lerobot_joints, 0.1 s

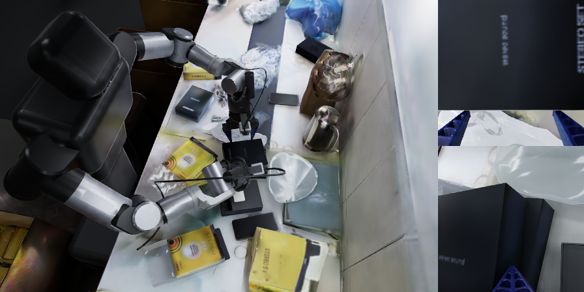R joints -59 -14 51 -57 -68 38 -73, 480 128 86, 34 66 -68, 41 -75 -52, 0. L joints -37 57 -32 -83 77 67 140, 432 260 93, 18 -35 -92, -94 -35 -5, 85. Camera 491 -474 1159, -11 54 -84, 98 21 0
{"right_j1.pos": -59.1, "right_j2.pos": -14.1, "right_j3.pos": 51.4, "right_j4.pos": -56.8, "right_j5.pos": -68.3, "right_j6.pos": 38.2, "right_j7.pos": -73.1, "right_grip.pos": 0, "left_j1.pos": -37.3, "left_j2.pos": 57.3, "left_j3.pos": -32.4, "left_j4.pos": -82.9, "left_j5.pos": 76.8, "left_j6.pos": 66.6, "left_j7.pos": 140.5, "left_grip.pos": 83}

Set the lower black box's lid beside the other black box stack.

{"right_j1.pos": -59.0, "right_j2.pos": -14.9, "right_j3.pos": 51.0, "right_j4.pos": -57.1, "right_j5.pos": -69.9, "right_j6.pos": 38.5, "right_j7.pos": -74.6, "right_grip.pos": 0, "left_j1.pos": -36.3, "left_j2.pos": 58.1, "left_j3.pos": -31.8, "left_j4.pos": -83.2, "left_j5.pos": 77.9, "left_j6.pos": 66.0, "left_j7.pos": 141.4, "left_grip.pos": 84}
